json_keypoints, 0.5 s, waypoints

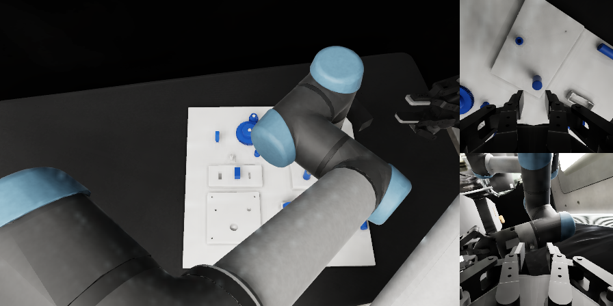R 480 -372 262, 0 97 26, 26 -25 93, 30. L 498 -220 95, 0 0 -100, -94 -33 0, 29. Camera 116 16 900, 47 -9 -88, -20 -98 0
{"right": {"points": [479.5, -487.9, 231.2, 473.1, -365.8, 239.0, 485.9, -378.4, 285.8]}, "left": {"points": [498.4, -220.2, 215.2, 474.7, -227.8, 95.2, 521.0, -211.4, 95.1]}}

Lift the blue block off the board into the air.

{"right": {"points": [479.7, -487.9, 231.2, 473.3, -365.7, 239.1, 486.2, -378.3, 285.9]}, "left": {"points": [521.9, -144.3, 195.3, 507.0, -164.0, 75.3, 536.6, -124.7, 75.2]}}
